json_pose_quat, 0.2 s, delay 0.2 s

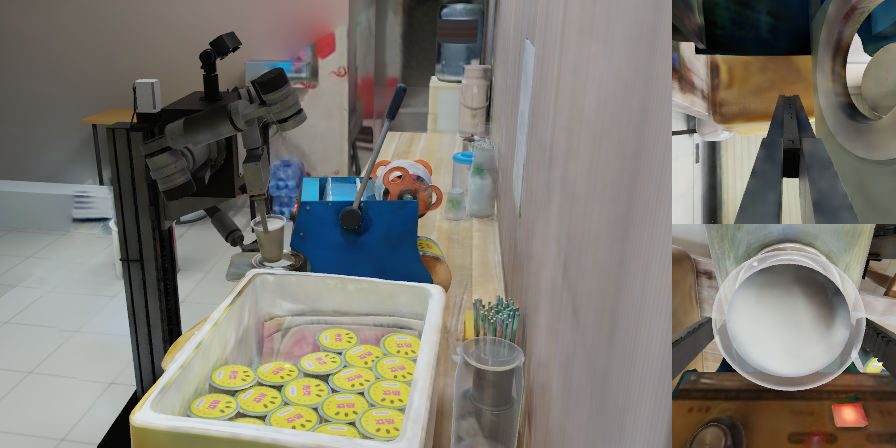R 179 -196 291, 15 1 -99, -12 99 -1, 89. L 170 -174 107, 45 -87 20, -10 17 98, 0. Camera 519 -1777 870, -10 93 -34, 99 10 0
{"right": {"position": [0.179, -0.196, 0.291], "rotation": [0.073, -0.058, 0.996, 0.001], "gripper": 0.089}, "left": {"position": [0.170, -0.174, 0.107], "rotation": [0.751, 0.615, 0.150, 0.187], "gripper": 0.000}}

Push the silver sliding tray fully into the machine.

{"right": {"position": [0.185, -0.277, 0.366], "rotation": [0.044, 0.041, 0.998, -0.001], "gripper": 0.084}, "left": {"position": [0.074, -0.164, 0.116], "rotation": [0.728, 0.646, 0.153, 0.171]}}
